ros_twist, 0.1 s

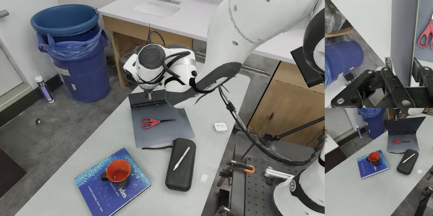R 619 -249 245, 27 -50 -83, -40 72 -56, 29. Camera 370 341 809, 20 -65 -73, -96 -29 0

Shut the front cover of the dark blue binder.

twist: {linear: {x: -0.017, y: 0.054, z: -0.037}, angular: {x: -0.14, y: -0.10, z: 0.03}}
gripper: {position: 0.029}
